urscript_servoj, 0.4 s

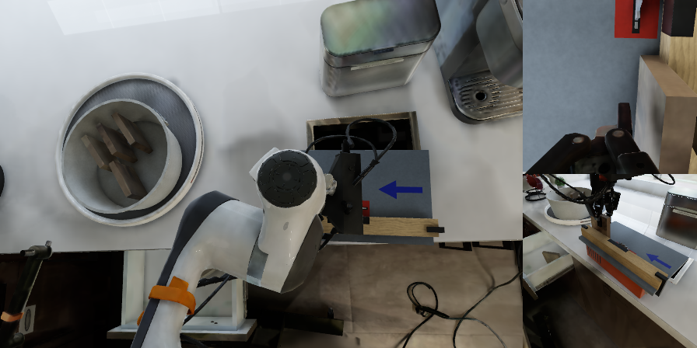R joints -19 -2 4 -122 -2 121 -108, 513 -147 169, -2 -3 -100, -100 -5 2, 40. Camera 456 -173 881, 17 17 -97, 9 -98 -16
servoj([-0.3269, -0.0329, 0.0614, -2.1379, -0.0378, 2.1130, -1.8809])
rq_move(138)

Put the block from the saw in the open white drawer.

servoj([-0.3363, -0.0194, 0.0460, -2.1147, 0.0254, 2.0787, -1.9382])
rq_move(140)
